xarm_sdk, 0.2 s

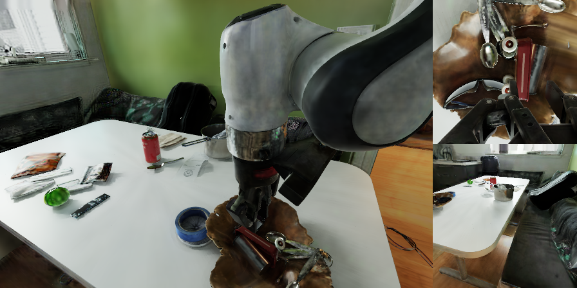R 433 320 128, 1 -12 -99, -14 98 -13, 39. Camera 242 568 439, 71 -56 -43, -63 -77 -3
arm.set_servo_cartesian([433.3, 320.2, 127.6, -172.8, -0.2, -172.2])
arm.set_gripper_position(370)

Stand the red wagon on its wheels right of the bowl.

arm.set_servo_cartesian([434.8, 320.5, 110.9, -172.9, -0.4, -172.0])
arm.set_gripper_position(362)
